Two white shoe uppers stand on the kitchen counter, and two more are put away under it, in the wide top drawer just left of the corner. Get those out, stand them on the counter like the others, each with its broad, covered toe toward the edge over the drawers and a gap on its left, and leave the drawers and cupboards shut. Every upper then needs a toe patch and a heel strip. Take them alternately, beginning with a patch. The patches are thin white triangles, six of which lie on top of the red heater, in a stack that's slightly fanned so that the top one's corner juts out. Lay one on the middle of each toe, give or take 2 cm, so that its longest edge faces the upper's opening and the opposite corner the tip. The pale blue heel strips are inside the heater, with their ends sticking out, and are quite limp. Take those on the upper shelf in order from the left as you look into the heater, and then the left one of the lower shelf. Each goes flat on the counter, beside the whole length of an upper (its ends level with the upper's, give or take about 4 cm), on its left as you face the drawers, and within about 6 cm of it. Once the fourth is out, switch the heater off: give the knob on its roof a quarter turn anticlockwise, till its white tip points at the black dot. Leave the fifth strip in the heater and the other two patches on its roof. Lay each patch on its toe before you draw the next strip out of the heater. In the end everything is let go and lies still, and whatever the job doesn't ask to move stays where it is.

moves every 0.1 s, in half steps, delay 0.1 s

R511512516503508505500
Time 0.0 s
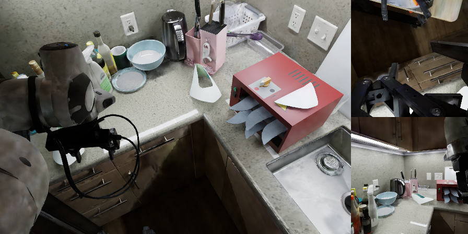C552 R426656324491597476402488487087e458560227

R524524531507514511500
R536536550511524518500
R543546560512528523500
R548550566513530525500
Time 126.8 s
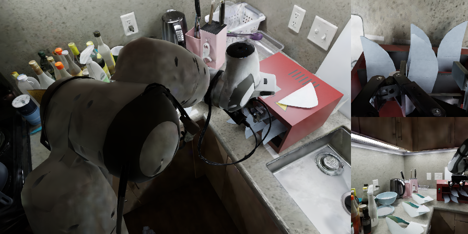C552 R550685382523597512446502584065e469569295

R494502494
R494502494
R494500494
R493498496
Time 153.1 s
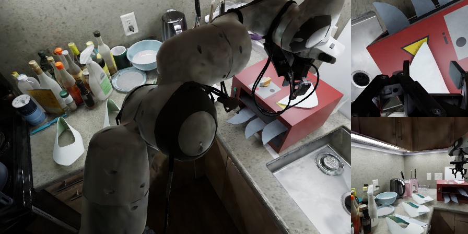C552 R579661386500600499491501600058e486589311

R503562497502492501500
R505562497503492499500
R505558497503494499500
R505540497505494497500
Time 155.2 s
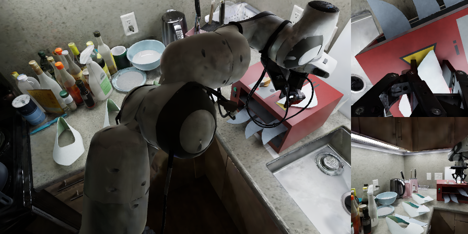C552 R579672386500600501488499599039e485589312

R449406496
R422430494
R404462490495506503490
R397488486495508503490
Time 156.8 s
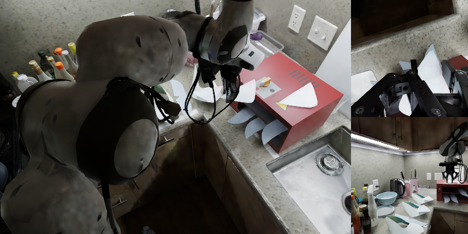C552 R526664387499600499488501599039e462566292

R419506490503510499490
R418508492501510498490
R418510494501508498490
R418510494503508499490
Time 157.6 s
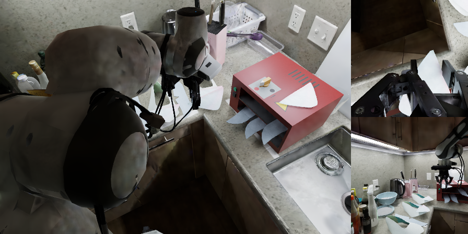C552 R497670386499600499490501600039e459561282

R423510498501510496490
R424512501503510497490
R424512501503510499490
R426512501503510499490
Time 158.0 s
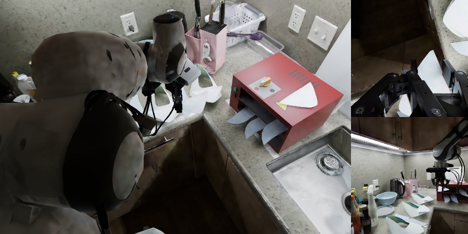C552 R482673386499600499491501600039e458560279

R426512501501510498490
R426512501501508498490
R425514503501508498490
R425514503501510496490
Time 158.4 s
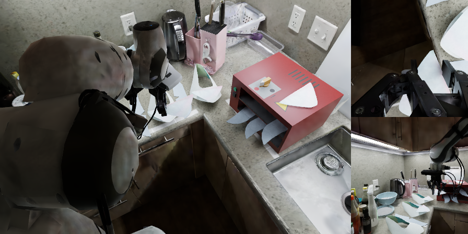C552 R468676386499600499492501600039e456560278

R427514506501510496490
R427514506501510496490
R426516507501510498490
R427518510501510498490
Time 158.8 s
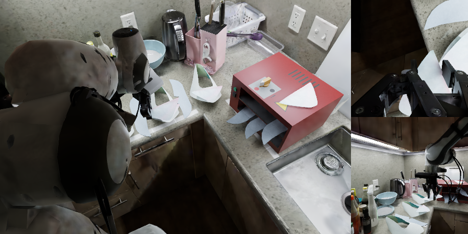C552 R455678385499600499493500600039e454560278

R427520512501510498490
R426522514501510498490
R425526516501512498490
R423526517499512497490
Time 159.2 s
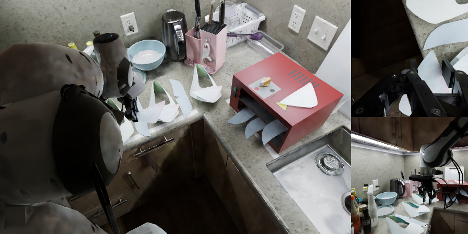C552 R440681384499600500493500600039e451560279

R420528518499512497490
R417528521499512497490
R418526526501512498490
R417526530500512500490
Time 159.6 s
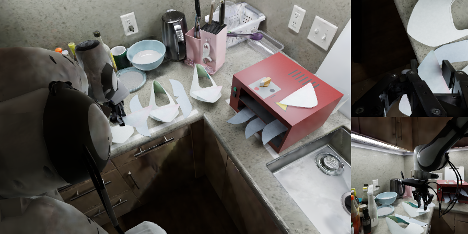C552 R426685383500600500494500600039e447561280

R416526532500512500490
R418532532500512500490
R418538532499512497490
R445532533499512497490
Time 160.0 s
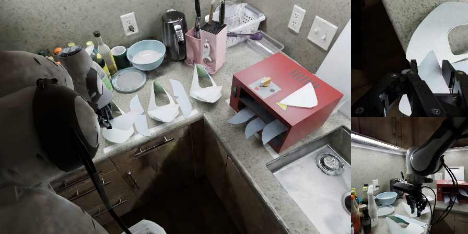C552 R414687383499600500495500600039e442563283

R458542533499512497490
R468546534500512500490
R472548533500510500490
R481538532500510500490
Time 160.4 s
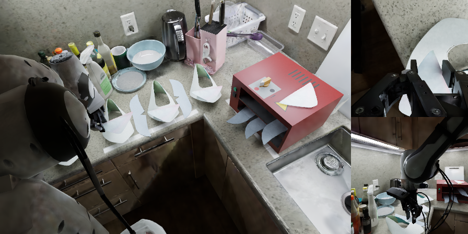C552 R405693383500600500496500600039e437566286

R488536530500510500490
R493534529500510500490
R495532528500510500490
R497530528500508500490
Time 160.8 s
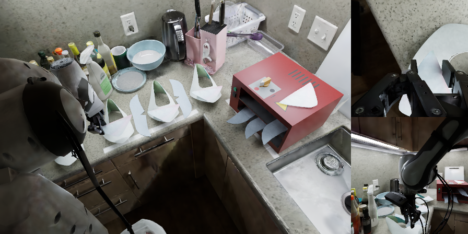C552 R403698383500600500497500600039e434568289

R497528528500508500490
R497528528500508500490
R497526528500508500490
R500526527500508500490
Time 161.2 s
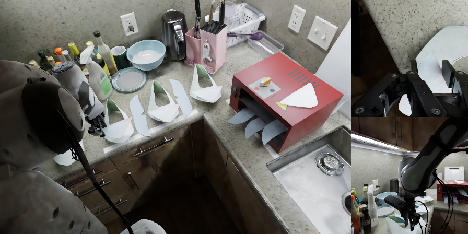C552 R402701383500600500497500600039e433569290

R500520527500508500490
R501514528500508500490
R501510528500508500490
R501508528499508502490
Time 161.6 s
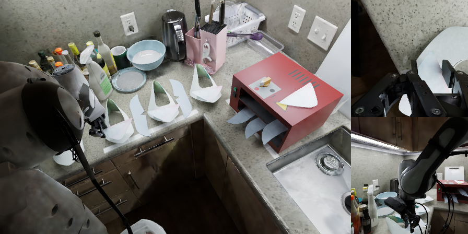C552 R402703383500600500497500600039e432570291

R500508527499508502490
R502508526498506499490
R505506518
R505504510
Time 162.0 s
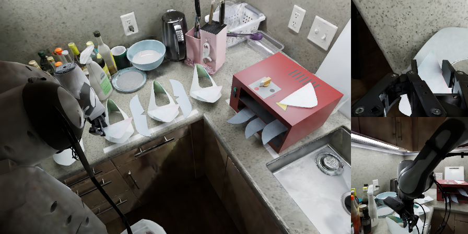C552 R401704386499600501499499600039e431571293

hold
R502496494
R501494492
R501494492
